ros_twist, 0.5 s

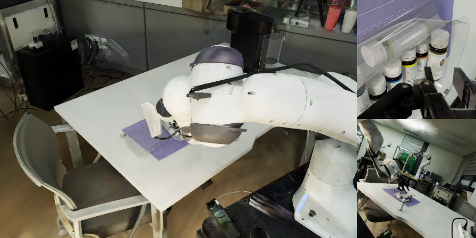R 658 80 68, 64 -48 -60, 66 -6 75, 30. Camera -307 679 836, 69 -44 -58, -54 -84 0

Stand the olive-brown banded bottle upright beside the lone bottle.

twist: {linear: {x: -0.002, y: -0.001, z: 0.000}, angular: {x: 0.00, y: 0.00, z: 0.00}}
gripper: {position: 0.031}
